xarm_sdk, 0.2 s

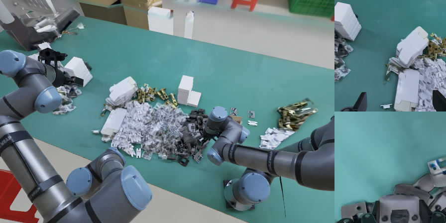R 281 -223 41, -4 4 -100, -60 80 6, 57. L 376 428 439, 49 -2 -87, -3 -100 1, 88. Camera -142 -27 1057, 53 3 -85, 3 -100 -2
right.set_servo_cartesian([281.4, -222.5, 40.8, 176.7, -0.1, -143.4])
right.set_gripper_position(550)
left.set_servo_cartesian([376.3, 427.9, 439.5, 179.4, -29.6, -1.2])
left.set_gripper_position(850)

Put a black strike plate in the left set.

right.set_servo_cartesian([282.6, -222.6, 64.3, 176.6, 0.1, -143.4])
right.set_gripper_position(391)
